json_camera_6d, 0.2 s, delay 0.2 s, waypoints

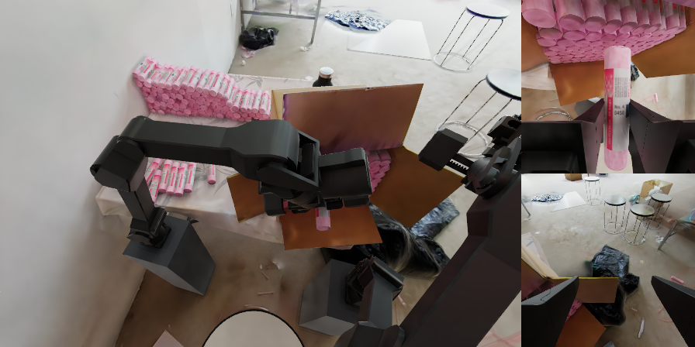R 388 -9 403, 57 -15 81, 72 56 -41, 86. L 127 58 482, 46 25 85, 89 -18 -42, 21. Camera 653, 0 -59 -81
{"right": {"position": [0.388, -0.009, 0.403], "rotation": [0.393, -0.814, -0.429, 0.721, 0.562, -0.405], "gripper": 0.086}, "left": {"position": [0.127, 0.058, 0.482], "rotation": [-0.048, -0.950, 0.310, 0.886, -0.183, -0.425], "gripper": 0.021}}

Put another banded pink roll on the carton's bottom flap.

{"right": {"position": [0.387, -0.009, 0.404], "rotation": [0.392, -0.812, -0.433, 0.714, 0.565, -0.413], "gripper": 0.086}, "left": {"position": [0.226, 0.100, 0.555], "rotation": [-0.154, -0.930, 0.333, 0.876, -0.284, -0.390], "gripper": 0.016}}
